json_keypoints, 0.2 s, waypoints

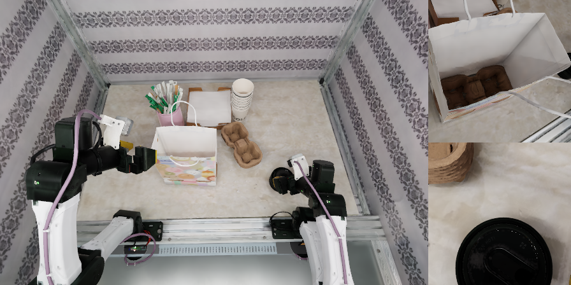R 170 -267 113, 65 26 -72, 35 -94 -3, 85. L 149 203 372, 54 -54 -64, -43 -84 34, 93. Camera -161 0 948, 50 1 -87, -1 -100 -1
{"right": {"points": [92.2, -298.2, 199.2, 151.7, -217.8, 114.6, 188.0, -316.3, 111.7]}, "left": {"points": [84.1, 267.7, 449.2, 125.4, 155.5, 391.6, 173.5, 250.0, 352.8]}}

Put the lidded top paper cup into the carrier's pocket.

{"right": {"points": [93.2, -297.7, 196.5, 156.3, -217.3, 114.4, 193.2, -316.4, 113.8]}, "left": {"points": [84.2, 267.6, 449.1, 125.5, 155.5, 391.5, 173.5, 250.1, 352.5]}}
